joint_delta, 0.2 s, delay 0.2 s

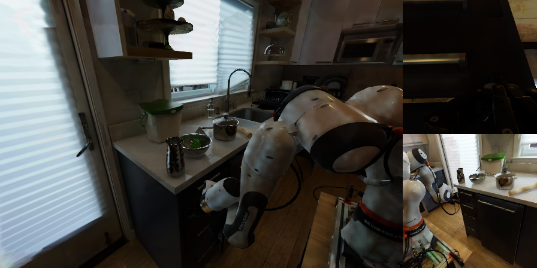R joints 56 56 -23 -122 18 203 30, 577 257 -200, 59 0 -81, 3 100 2, 0. Camera 172 651 443, 62 -69 -38, -74 -67 1

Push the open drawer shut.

R483523501529490498493499
